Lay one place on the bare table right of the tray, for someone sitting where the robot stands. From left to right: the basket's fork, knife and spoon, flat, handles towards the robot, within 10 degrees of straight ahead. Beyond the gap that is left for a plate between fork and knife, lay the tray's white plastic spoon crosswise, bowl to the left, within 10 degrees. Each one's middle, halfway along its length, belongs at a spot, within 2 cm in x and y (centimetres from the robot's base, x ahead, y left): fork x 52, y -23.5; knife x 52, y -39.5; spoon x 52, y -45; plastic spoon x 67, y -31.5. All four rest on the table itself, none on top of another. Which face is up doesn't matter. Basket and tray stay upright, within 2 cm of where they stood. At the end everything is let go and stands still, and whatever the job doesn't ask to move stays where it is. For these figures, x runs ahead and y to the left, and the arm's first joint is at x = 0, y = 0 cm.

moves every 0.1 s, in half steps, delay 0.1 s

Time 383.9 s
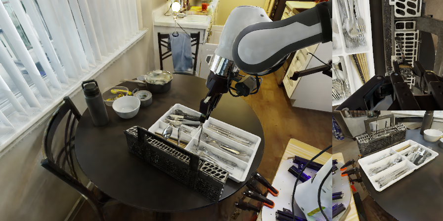C541 R528616366478596486443475422026e634510312

R558498584496500483490
R556506583496498483490
R556518579496496483490
R554526576494494481490
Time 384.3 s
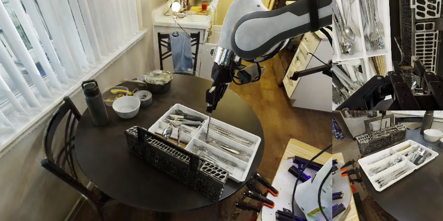C541 R537615379485598485439479424026e632510315

R554532576494494481490
R554534576494494483490
R554536578494494483490
R554536578494494483490
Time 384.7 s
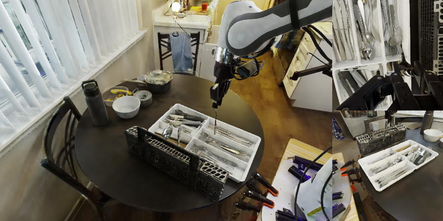C541 R545619390495599484437484424026e626510320

R554534576494494483490
R554534576491494484490
R554534576491494484490
R554534576491494484490
